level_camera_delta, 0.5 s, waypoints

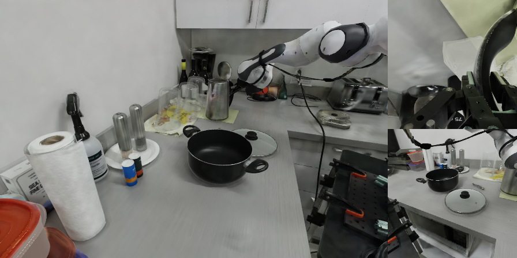R 235 374 1168, -43 75 51, -78 -3 -63, 26. Camera 492, 0 48 88, 100 -1 0

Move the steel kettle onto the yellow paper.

R494503503500499501480
